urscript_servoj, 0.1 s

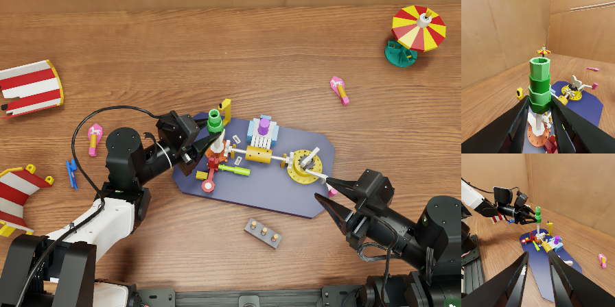R joints 2 21 30 -33 -45 -17, 183 -126 253, 62 72 -30, 76 -65 -1, 30. L joints -10 84 24 46 45 10, 332 71 172, 55 -82 -17, -83 -56 0, 32. Camera 30 36 886, 33 -1 -94, -2 -100 0
servoj([0.0291, 0.3681, 0.5213, -0.5843, -0.7836, -0.3000]) # right
rq_move(171) # right
servoj([-0.1759, 1.4738, 0.4261, 0.8079, 0.7899, 0.1771]) # left
rq_move(166) # left

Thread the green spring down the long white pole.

servoj([-0.1764, 1.4784, 0.4237, 0.8181, 0.7931, 0.1762]) # left
rq_move(254) # left
